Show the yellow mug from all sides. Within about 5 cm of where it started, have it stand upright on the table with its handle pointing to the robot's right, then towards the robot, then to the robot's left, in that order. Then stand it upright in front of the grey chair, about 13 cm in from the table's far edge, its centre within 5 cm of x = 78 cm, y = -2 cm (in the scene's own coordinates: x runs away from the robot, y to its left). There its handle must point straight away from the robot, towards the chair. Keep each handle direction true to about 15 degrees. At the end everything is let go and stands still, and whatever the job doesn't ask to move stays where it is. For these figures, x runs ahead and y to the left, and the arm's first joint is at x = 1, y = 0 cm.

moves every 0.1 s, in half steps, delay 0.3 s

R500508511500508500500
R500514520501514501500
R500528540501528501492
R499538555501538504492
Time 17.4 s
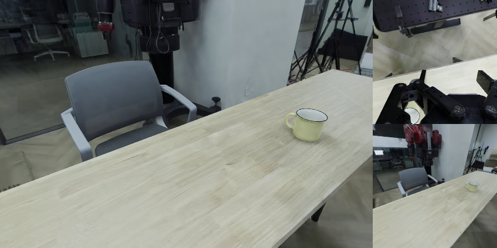C530 R610531341498598482409491459089e640423245

R499548569501548504489
R499552578501552504495
R501556585501556504490
R500556586501556504494
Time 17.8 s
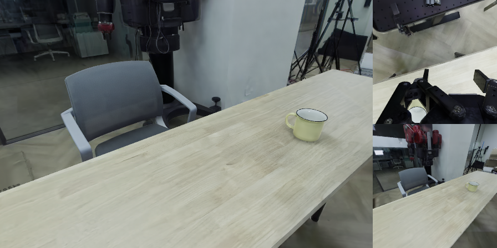C530 R611536347495599485404491472080e638423250

R501556588503558503489
R501556588501558501494
R501556588501558501490
R500556589501558501495
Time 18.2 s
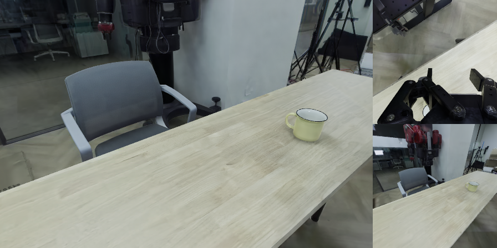C530 R611544358489599489401489499068e633422261

R501556591501556501490
R502556589503556500494
R504558590503556500490
R502558589503558500494
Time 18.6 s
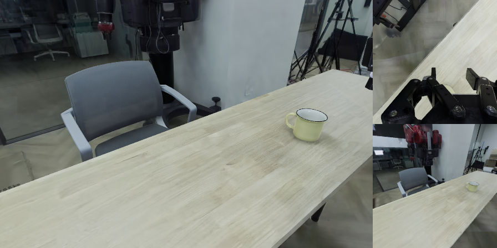C530 R611552370486599495404488526057e628424273

R502558589503558500492
R502558589503558500500
R501560591504556499500
R498560591504556499500
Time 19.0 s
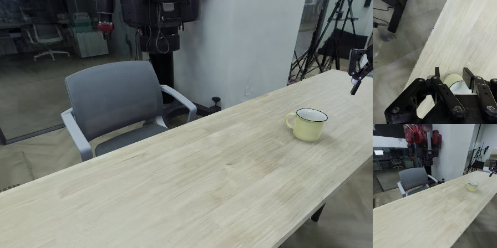C530 R611561382486599502415487552046e623427284

R497560589504556499500
R494558586504554499500
R494546567503540500500
R492540559501536499500
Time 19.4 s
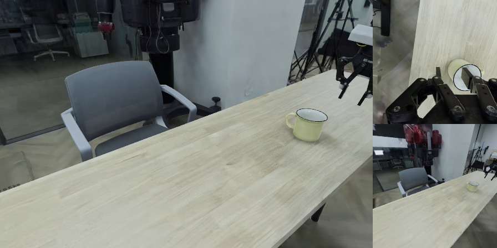C530 R613568394488599508433486573043e617432295

R494534552503532500500
R495530548503530500500
R496522535501522501500
R498520531500520500500
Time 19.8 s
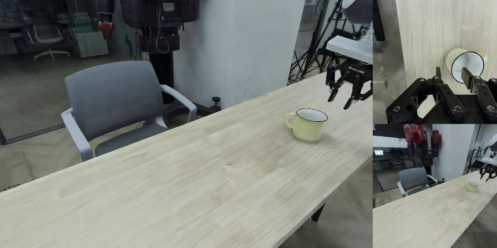C530 R612575402491599512448485584043e613438302

R499516530500518500500
R497514528500518500500
R497516525500516500500
R497514523500514500500
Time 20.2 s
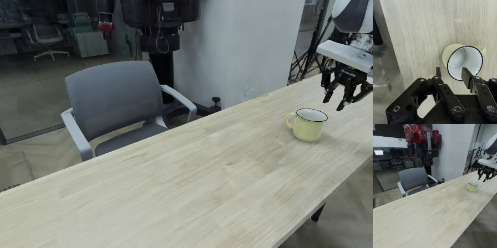C530 R612578406493599513456485588043e611441306

R499514521500514500500
R499514521501514499500
R499512518501512499500
R497510514501510501500
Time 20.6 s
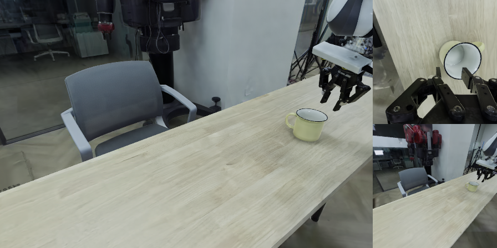C530 R612579409494599514461485591043e610443308

R496506510501508501500
R499504507
R497502506
R499502504
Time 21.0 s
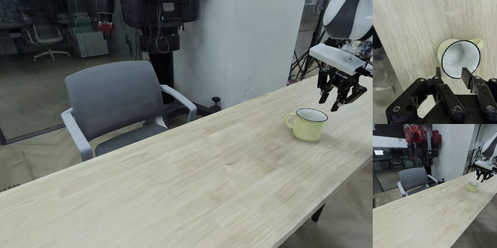C530 R612581411494599515464484592043e609445309

R499502504
hold
hold
hold
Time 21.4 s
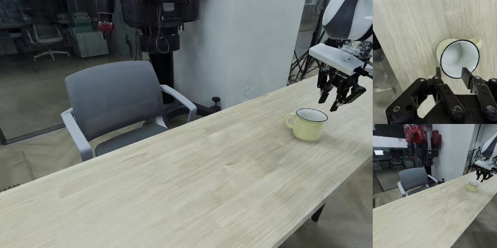C530 R612581411494599515466484593043e608445310

hold
hold
hold
R497514497
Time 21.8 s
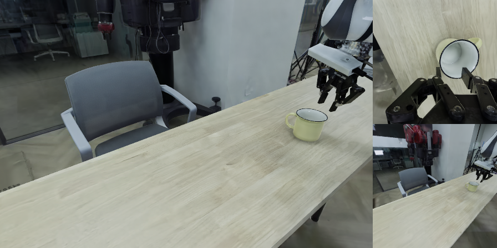C530 R612581412494599515467484593043e608446310

R496530496
R496554496
R494568497
R496570499
R497562503
R500550506
R500538508
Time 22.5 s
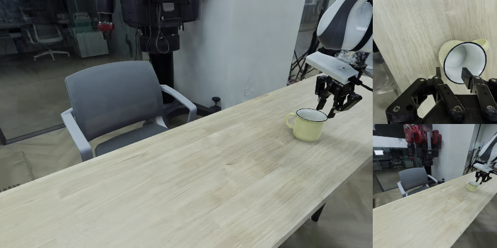C530 R611589410495599515468485594043e606449313

R500530508501494501500
R499524507501494501500
R499516507
R497516506
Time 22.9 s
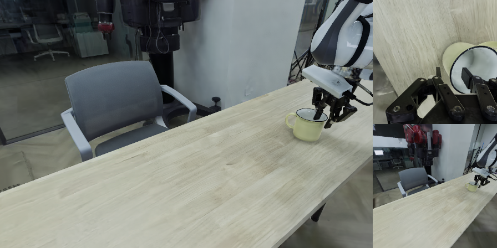C530 R612596410496599514468485594043e605453316

R499516504
R499520504
R500518503
R499512504
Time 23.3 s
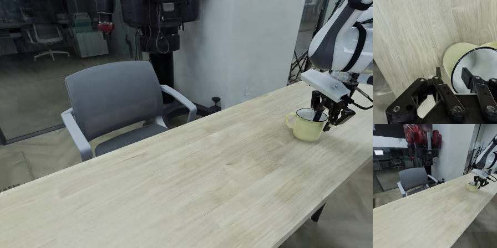C530 R612598410496599514468485593043e605455318

R499506504
R497502503
R497502503
hold
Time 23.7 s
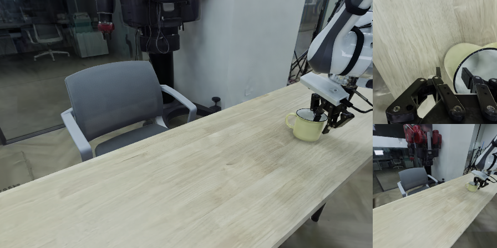C530 R612601410496599514467485593043e605457319

hold
hold
hold
hold
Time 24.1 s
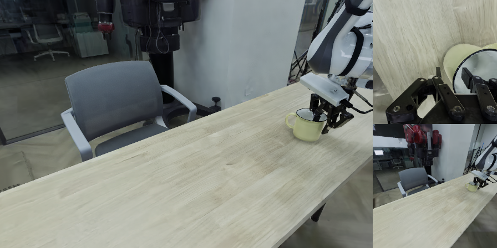C530 R612601411495599515466485593043e606457319

hold
hold
hold
hold
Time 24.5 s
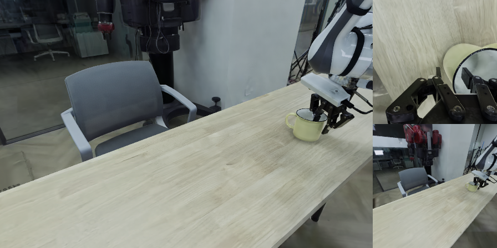C530 R612601411495599515466484593043e607457319

hold
R500498500500500500460
R501498499500500500460
R501498499500500500460
R500498500500500500470
R501498499500500500480
R501498499500500500490
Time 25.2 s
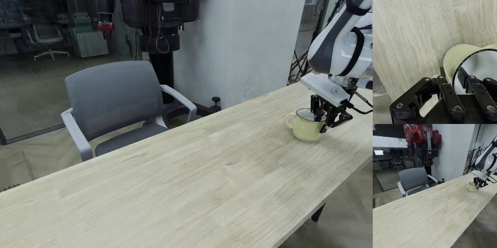C530 R612601411495599515466484593021e607457319

R500498497500500500491
R500498497500500500491
hold
hold
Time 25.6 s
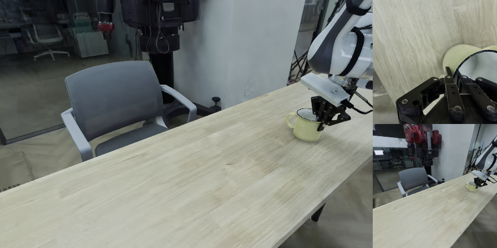C530 R612601411495599515466484593010e606457319

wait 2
R497488503496496499491
R497476509491492497491
R490464524482480493491
R486454543477466489491
R482454558479458488491
R485464567483454486491
R495484551489430486491
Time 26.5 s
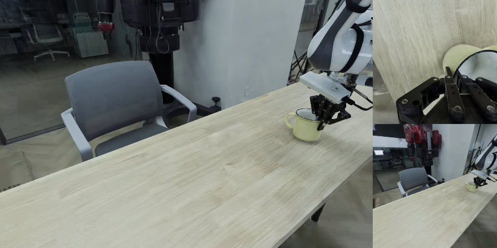C530 R610598411495600508458491590010e606457319

R505500535494408486491
R513508521497380489491
R514508514499362493491
R513504513499352496491
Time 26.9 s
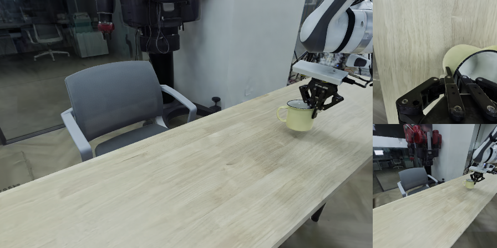C530 R607593418498600502431497573010e606458320

R513498515500346497491
R510492515501344496491
R507490515503344497491
R506488514503344497491
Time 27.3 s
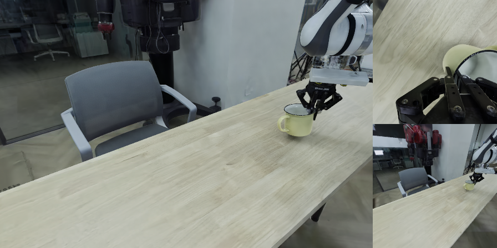C530 R607595418498600499400499507010e611459323

R506486514503344497491
R507486513503342497491
R509486511503342497491
R509486511503342497491
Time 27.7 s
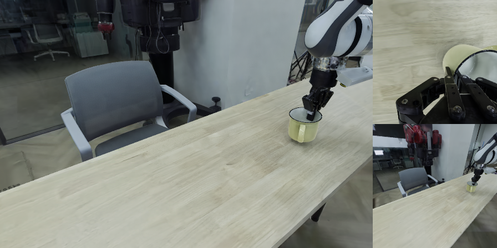C530 R607596418499600499427498432010e618460324

R510486510503344497491
R511488508503344497491
R511492506501344496491
R510496504501344496491
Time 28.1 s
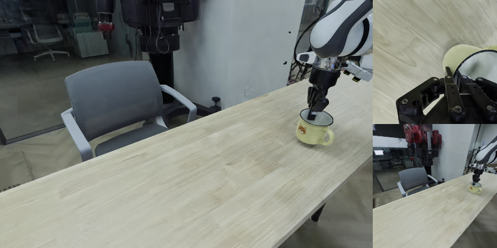C530 R607595418498600500501500400010e625460325

R510500504500344494491
R510500504500356494491
R511500506501368496491
R494502506500396492491
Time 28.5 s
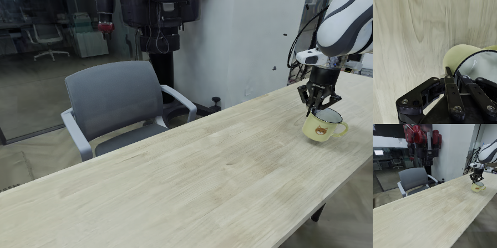C530 R607594419498600500574501432010e631460325

R476506505498420487491
R466512503498440479491
R463514506498454476491
R469514512501464476491e478528517
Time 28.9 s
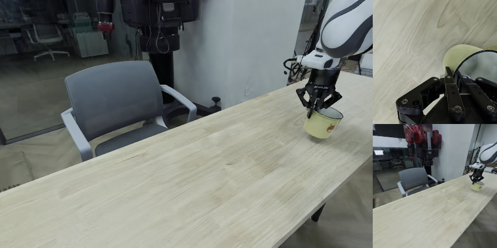C530 R606594418500600500599500485010e634461325

R483514517503474477491e485530519
R499516521503484480491
R507516524503492483491
R509514523504498484491
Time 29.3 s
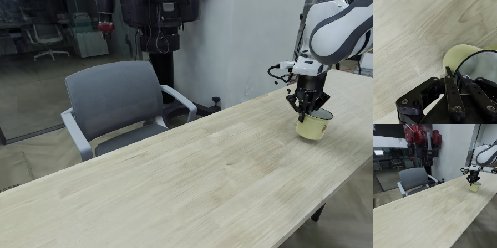C530 R598596416508600500599492509010e631463326

R509514523504500487491
R510514521504502490491
R513514521504504490491
R514510522504504490491
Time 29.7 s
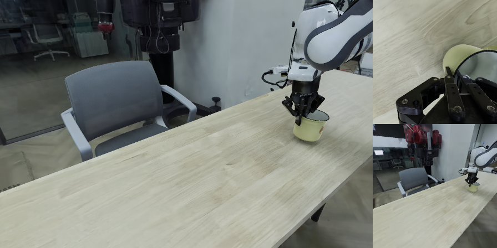C530 R598599416512599500598489514010e630465328

R514506522504504490491e504520510
R514506522504504490491e504518510
R513504521504506493491
R512504520504506493491
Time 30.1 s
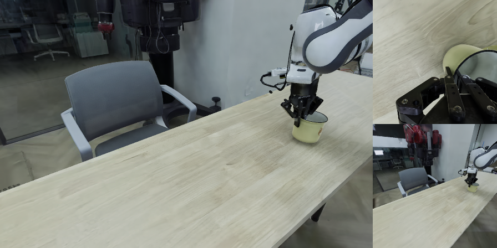C530 R598600416512599500598488515010e630466328

R513502518504506493491
R510502515503504494491
R504500510
R501500507
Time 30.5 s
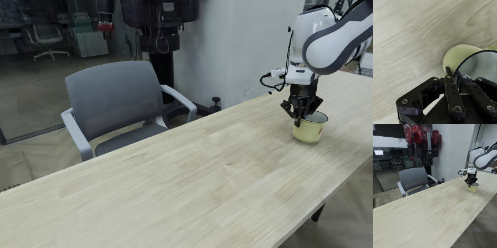C530 R599601417515599501598485513010e630467329

hold
R500500500500500500528
R500500497500500500528
R500500497500500500527
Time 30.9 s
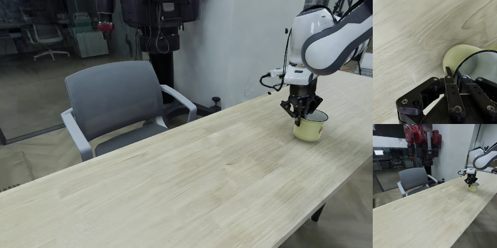C530 R599601419516599502598484512010e631468329

R499502493499500501517
R500504492499500501508
R500504492
R500504492
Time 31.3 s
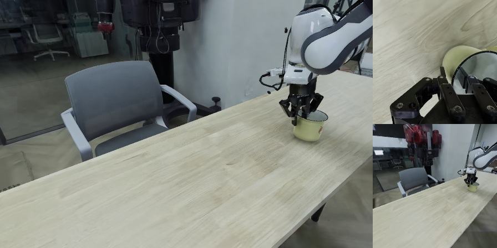C530 R599600419516599502598484512038e631468329

R499504493
R499502493
R499500496
hold
hold
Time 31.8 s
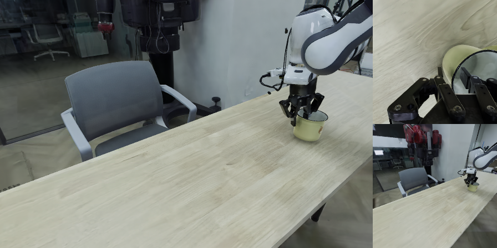C530 R599601419516599502598484512038e631468329

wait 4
R499498499500500500463
R500498500500500500463
R500498500500500500466
R500498500500500500476
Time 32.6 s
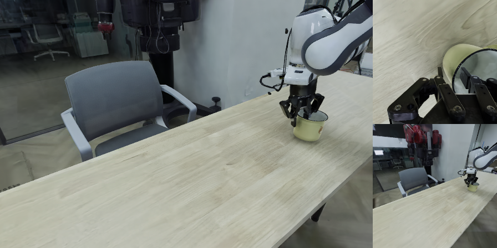C530 R599601418516599502598484512035e631468329

R500498500500500500486
R500500500500500500491
R500500500500500500491
R500500500500498500491
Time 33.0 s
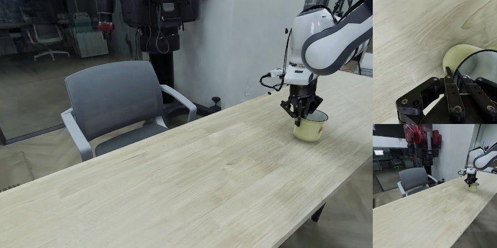C530 R599601418516599502598484512010e631468329

hold
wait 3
R500488503500504500491
R499478504500510500491
R500472508501524499491
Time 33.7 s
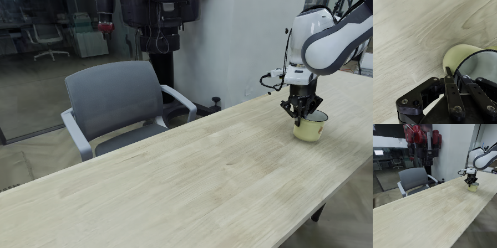C530 R599601418516599502598484512010e631468329

R502466516501536499491
R506468520501548496491
R509472525500554494491
R510478530499558493491
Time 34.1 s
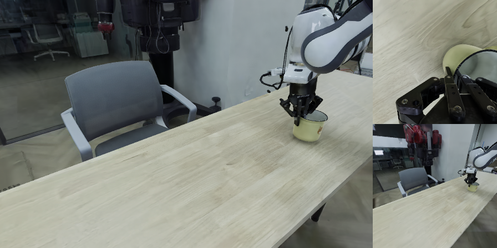C530 R598600418513599500599487504010e631468329

R509484531499560493491
R507490532499562493491
R507496532499562493491
R507502532499562496491
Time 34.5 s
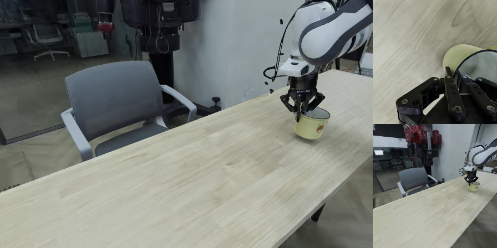C530 R599597420513599497597487478010e629468329

R510504532499562496491
R512504531499562496491
R513504530497562494491
R514504528497560494491
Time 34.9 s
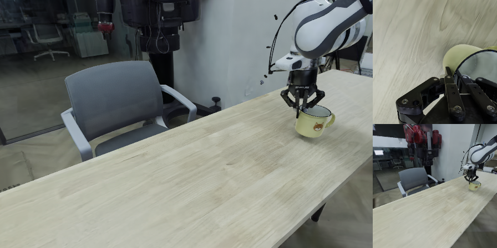C530 R600596422512599493586486451010e628470330

R513504527497560494491
R514504525496562496491
R516504524496562496491
R517502522496562496491
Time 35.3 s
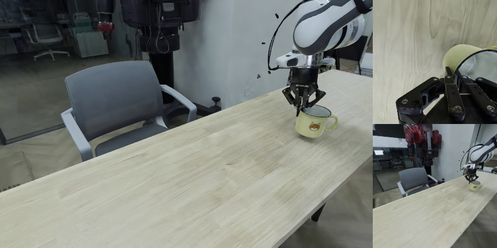C530 R602596425509599490568486428010e627473331

R519502521496562496491
R520506517496558496491
R519508515496556496491
R514514511496544496491
